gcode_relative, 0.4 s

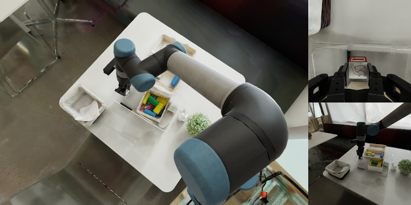R 572 124 109, -10 24 -97, 31 -92 -26, 28. Camera 274 197 945, 19 -16 -97, -64 -77 0

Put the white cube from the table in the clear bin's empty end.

G91 G1 X-0.5 Y7.1 Z-26.5 A0.0 B0.0 C0.0 S0.2
